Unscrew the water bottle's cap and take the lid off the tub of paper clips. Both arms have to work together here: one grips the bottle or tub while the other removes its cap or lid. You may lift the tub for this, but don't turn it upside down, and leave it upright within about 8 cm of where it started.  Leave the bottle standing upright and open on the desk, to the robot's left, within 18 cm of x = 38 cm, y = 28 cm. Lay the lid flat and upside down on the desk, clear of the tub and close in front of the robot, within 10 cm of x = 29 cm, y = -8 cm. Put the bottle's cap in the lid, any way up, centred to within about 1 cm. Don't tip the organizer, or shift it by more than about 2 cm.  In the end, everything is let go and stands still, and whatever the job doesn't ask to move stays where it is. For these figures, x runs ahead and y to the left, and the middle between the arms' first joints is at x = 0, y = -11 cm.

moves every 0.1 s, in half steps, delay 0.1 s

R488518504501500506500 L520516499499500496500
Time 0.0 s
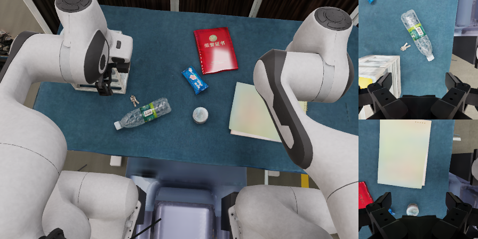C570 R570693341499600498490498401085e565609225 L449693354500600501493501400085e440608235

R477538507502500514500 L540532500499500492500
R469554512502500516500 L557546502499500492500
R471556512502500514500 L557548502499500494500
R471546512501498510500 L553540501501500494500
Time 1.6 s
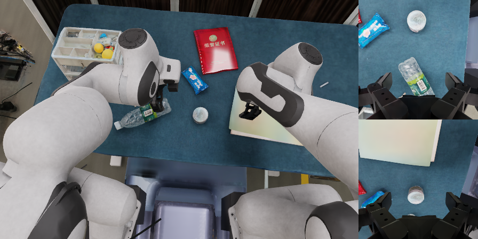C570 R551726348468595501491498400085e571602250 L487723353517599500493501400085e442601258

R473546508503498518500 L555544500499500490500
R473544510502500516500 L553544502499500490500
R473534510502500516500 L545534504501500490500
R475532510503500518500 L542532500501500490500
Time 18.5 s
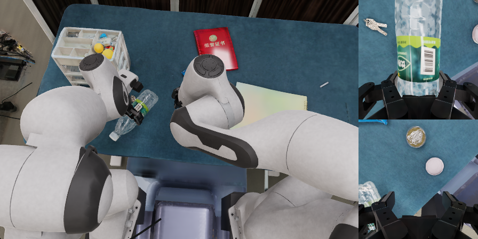C570 R502718334484599500553509415075e576602251 L456743340520597488584477451058e450601262

R482450503499500506495 L489466481485466494490
R482450503499500506495 L490468483485466492490
R482450503499502506495 L488470486485466492490
R484452502 L488472486485466492490
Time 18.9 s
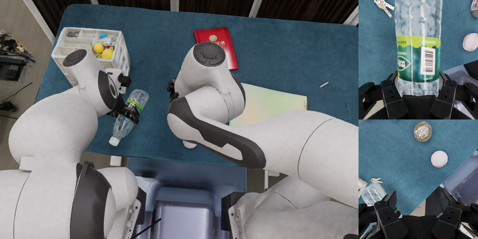C570 R498708335480598500552511415069e579602249 L453736336528594483592468478058e451602255

R480452503499500504500 L486474490485466492490
R476452503 L483474494485468492490
R472456504499502506500 L480478501484468490490
R468460505 L480482505484466490490
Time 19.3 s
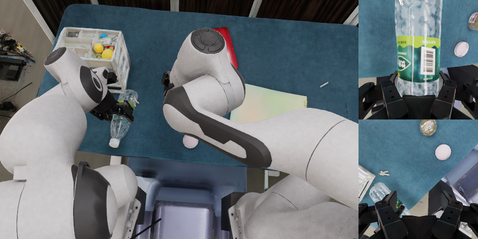C570 R493698337476597500551512415068e579602248 L450731334538590481592462506058e451602255

R462468505499500504500 L481492509482466490490
R457472508499500504500 L482496513482468490490
R453478511499502506500 L484498518482468488490
R453484509 L484498518484468488490
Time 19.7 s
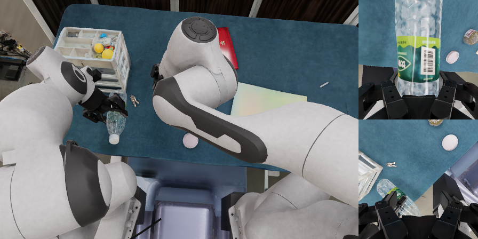C570 R484692338473596500550514414068e577602251 L446730336550585481584458534058e448601261

R449492507501500504495 L488502516482468488490
R447496510501500506495 L490502516482468488490
R449502511499502506495 L490502518482470488490
R451504511499502504500 L488502518482470488490
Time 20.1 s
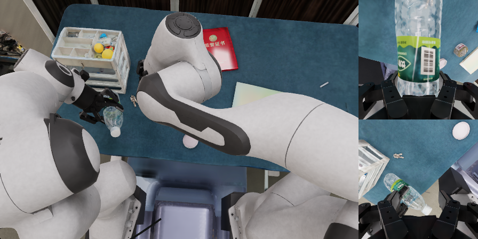C570 R474691340469595500549516414063e572601256 L444731338561578483569458559058e443601270

R449508511501502504500 L490502516480470489490
R449512511501502506500 L492504515480470487490
R453516511 L492502515478470487490
R453518513499500504500 L492502515478470487490
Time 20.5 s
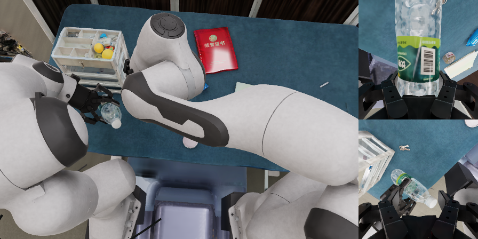C570 R463694342466594500548518414062e565601262 L443731341571569487550464579058e438601277

R458518514499500506500 L492502513478472489490
R465518511501500506500 L494502511478474489490
R482510505 L497500508487484494490
R482506503500500502495 L495500511487484494490
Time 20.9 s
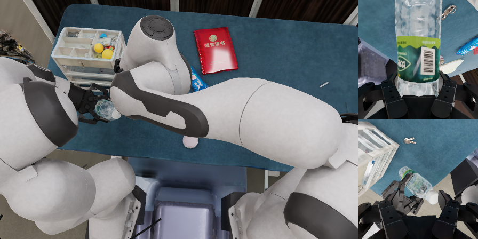C570 R456697344463593500547519414062e560601267 L441732343577562490533473591058e434602283

R482506505499502504495 L495500511483480492490
R485510506 L495502507487484492490
R486510504501500504500 L495502507487486494490
R488504504 L499498508483484494490
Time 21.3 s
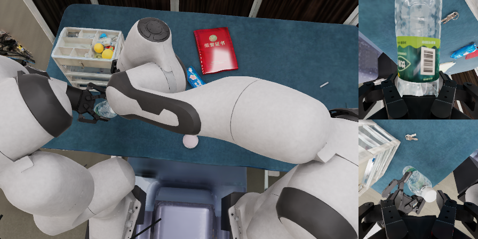C570 R453699345461592500546520414057e557602268 L441732344581558494520483597058e431603286

R488506504501500504500 L495500509483482492490
R492506503 L495502505491490495490
R490504503 L497500505489488495490
R490504501499500504500 L499498508481482495490
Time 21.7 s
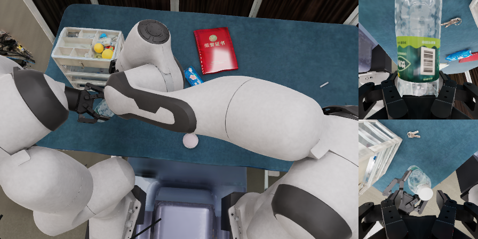C570 R451700346459591500546521414057e556602270 L440732345584555496509493599058e429604288

R490506503 L497500507483484494490
R496504503 L497502505493492497490
hold
R500496500
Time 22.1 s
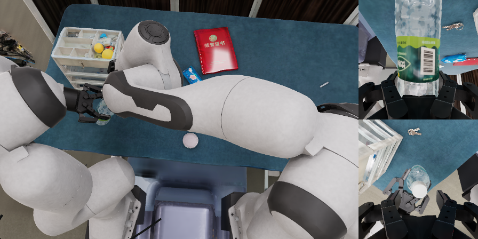C570 R450701346457590500545521414057e555602270 L440732346585552499501500600058e428605289

hold
hold
R498510498
R493518497
R492522499
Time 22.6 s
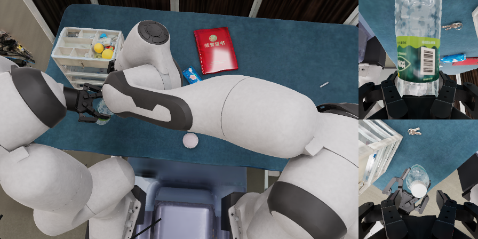C570 R450703346458591500546521414057e554602271 L440732346585552499501500600058e428604289

R490518501502502502493
R492512501502500502493
R492514499500500500495
R494510501
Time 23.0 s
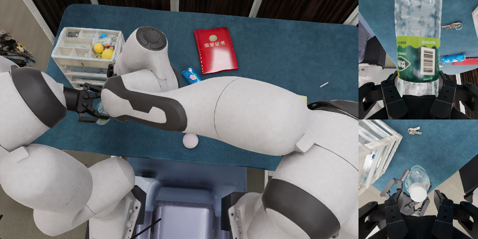C570 R448706346458591500545521414050e553603272 L440732346585552499501500600058e428604289

R492508503500500500495
R492508501500500502495
R494508501
R496506501500500500460
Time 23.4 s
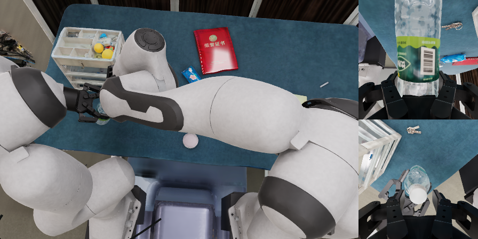C570 R447708346457591500545521413045e552603273 L440732346585552499501500600058e428604289

R500500500500500500460
R500498500500500500460
R500498500500500500467
R500500500500500500472
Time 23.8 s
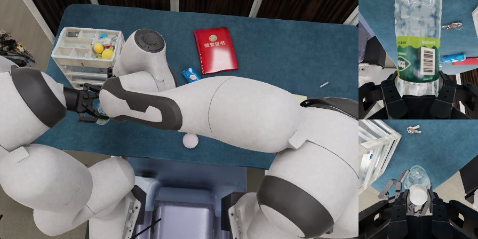C570 R447708346457591500545521413028e551603273 L440732346585552499501500600058e428604289

R500500500500500500472
R500500500520458499472
R500500500540416500490
R500500500542408500490
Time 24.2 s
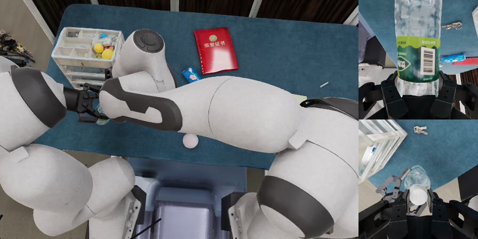C570 R447708346458591501569532436028e551603273 L440732346585552499501500600058e428604289

R500502500524444501490
R500502500526444500490
R500502500540414500490
R500502500540410500490
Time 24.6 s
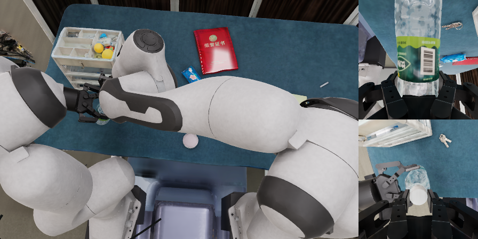C570 R448708345458591501590542491028e551603273 L440732346585552499501500600058e428604289

R500502500524444501490
R502502500526442500490
R500502500540414498490
R502504500540410500490
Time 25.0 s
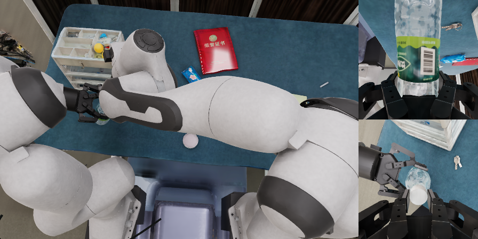C570 R448707346458591501578536551028e551603273 L439733346585553499501500600058e428604289

R502506498524446501490
R500508498526442500490 L502496498
R500508498540414498490 L502496500
R500508500542410498490
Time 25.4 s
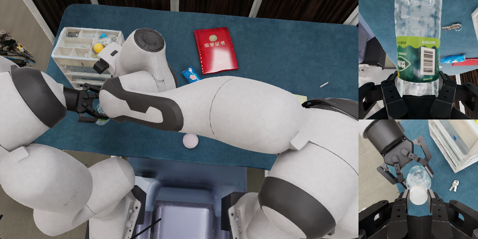C570 R449707346458591501538517591028e552603273 L439732346585553499501500600058e428604289

R500510500524446499490
R502510502506484499490
R500510502
R500512500
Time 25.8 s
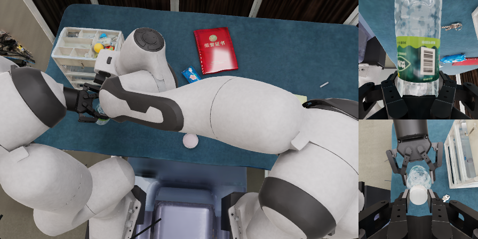C570 R449707346458591500516507599028e552603272 L440732346585552499501500600058e428604289

R500512500
R500512500
R500512500
R500512500
R500512500
R506500501
R512486500
R518474499
R520468501 L494508501
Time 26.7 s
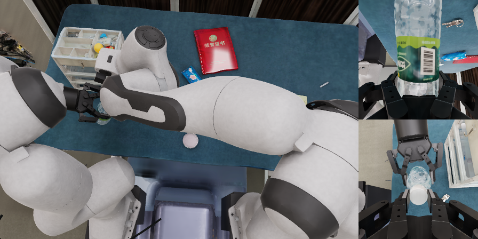C570 R450704346458591500515507599028e554602271 L440731346586551499502500600058e428604289

R538476495499500496490 L496510499
R551486489501500492490 L498506498
R566504482501502492490 L496506499500502498490
R568514480501502494490 L494504501499502494490
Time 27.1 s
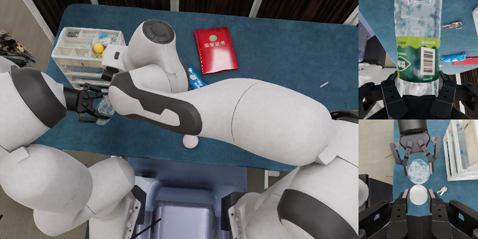C570 R460700344462592500516506598028e560601266 L440732346585552499501500600058e428605289

R568520480499500494490 L494504501499500492490
R564520481501500494490 L494502501501500492490
R562520481501500494490 L498500500501500494490
R566526478501500494490 L496502503501500492490
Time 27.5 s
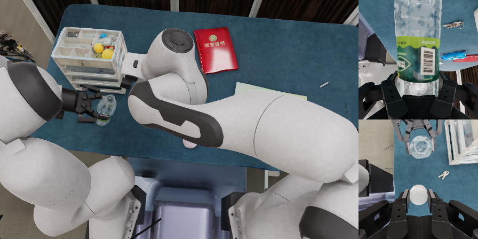C570 R473705340466594500517506598028e566601260 L439733346588547498502500600058e425606292

R543518490 L498502502
R539522490502498498490 L496502503499500494490
R545530488501498496490 L498502502499500494490
R562542481501500494490 L496502503501500492490
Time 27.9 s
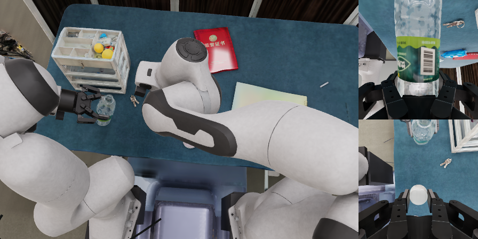C570 R483710337469595500516506599028e571601255 L439733346590543498502501600058e423608295

R558542482501500494490 L496504501501498492490
R548546483501500494490 L496502503501498492490
R537542491 L498502502501500494490
R537544491501500494490 L498504502499500492490
